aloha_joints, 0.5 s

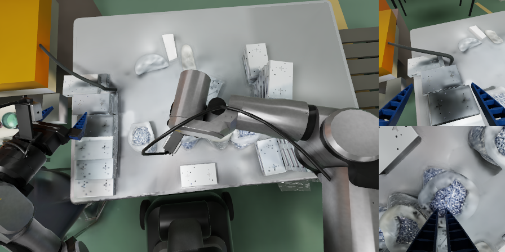R joints -85 -36 80 -87 98 -78 19, 383 -39 114, 0 0 -100, 60 80 0, 11. L joints -7 19 29 -125 -135 -81 -68, 439 324 206, 78 -19 -59, -25 -97 -2, 101. Camera 267 -23 754, 18 -3 -98, -9 -100 1
[-0.119, 0.327, 0.505, -2.186, -2.363, -1.416, -1.192, 1.00, -1.492, -0.631, 1.394, -1.525, 1.706, -1.360, 0.337, 0.11]

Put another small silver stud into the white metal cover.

[-0.119, 0.327, 0.505, -2.186, -2.363, -1.416, -1.192, 1.00, -1.580, -0.570, 1.559, -1.542, 1.777, -1.274, 0.384, 0.10]
